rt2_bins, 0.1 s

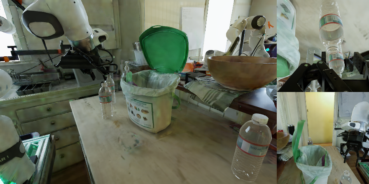R 363 126 228, 26 48 -84, -86 51 2, 53. Camera 290 -511 369, 36 87 -33, 92 -39 -3

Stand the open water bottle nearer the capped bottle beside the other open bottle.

0 128 128 128 128 127 128 102
